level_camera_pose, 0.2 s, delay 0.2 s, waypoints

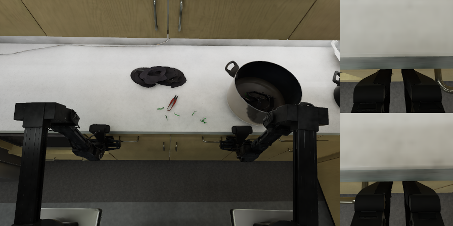R 328 872 308, 1 74 67, 100 0 -1, 10. L -307 875 307, 0 75 66, 100 1 -1, 11. Camera 766, 1 89 46, 100 -1 0
R582718327501574567600500499010 L423719327500575566600501499011

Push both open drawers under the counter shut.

R582718327501574567600500499011 L424718328500575566600501499010
